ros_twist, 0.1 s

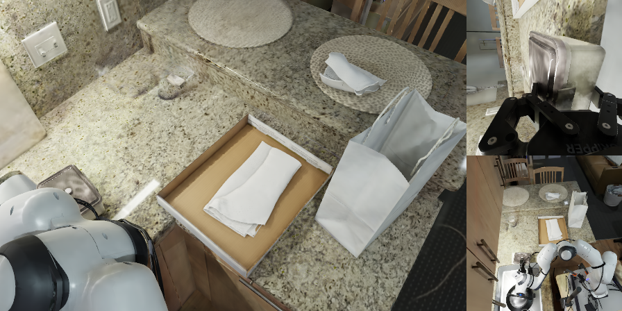R 331 608 -83, 93 -16 -34, -34 5 -94, 79. Camera 108 -24 804, 53 29 -80, 49 -87 0

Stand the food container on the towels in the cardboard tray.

twist: {linear: {x: 0.013, y: -0.012, z: 0.177}, angular: {x: 0.00, y: 0.00, z: 0.00}}
gripper: {position: 0.039}
